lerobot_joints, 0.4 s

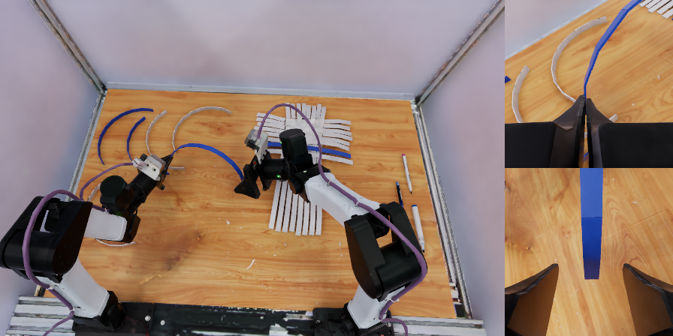R joints 23 110 64 5 -49 -9, 358 -13 90, 15 89 -42, 87 -32 -38, 69. L joints -5 110 27 79 24 18, 422 206 85, 87 -48 -8, -49 -83 -27, 1. Camera 49 -48 855, 41 1 -91, 2 -100 0
{"right_j1.pos": 23.1, "right_j2.pos": 109.5, "right_j3.pos": 64.3, "right_j4.pos": 4.7, "right_j5.pos": -49.3, "right_j6.pos": -9.1, "right_grip.pos": 79, "left_j1.pos": -5.5, "left_j2.pos": 110.0, "left_j3.pos": 26.8, "left_j4.pos": 79.1, "left_j5.pos": 23.8, "left_j6.pos": 17.5, "left_grip.pos": 1}

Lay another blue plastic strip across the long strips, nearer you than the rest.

{"right_j1.pos": 23.0, "right_j2.pos": 108.6, "right_j3.pos": 63.6, "right_j4.pos": 5.5, "right_j5.pos": -49.1, "right_j6.pos": -8.6, "right_grip.pos": 80, "left_j1.pos": -5.5, "left_j2.pos": 110.0, "left_j3.pos": 26.8, "left_j4.pos": 79.1, "left_j5.pos": 23.8, "left_j6.pos": 17.5, "left_grip.pos": 0}
